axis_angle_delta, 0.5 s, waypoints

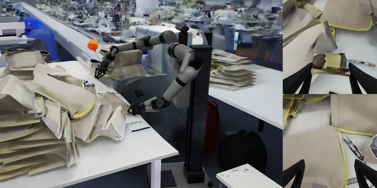R 567 -298 195, 54 29 -79, 27 -95 -17, 75. L 335 235 135, 56 -70 -45, -81 -56 -13, 54. Camera 443 1799 812, -10 -93 -34, -99 10 0

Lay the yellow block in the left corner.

right position: 7.9 -8.5 -1.6; rotation: -0.34 -0.75 -0.57 17.1; gripper: 7.7
left position: -3.1 15.3 -6.4; rotation: -0.49 0.12 0.87 14.0; gripper: 1.2
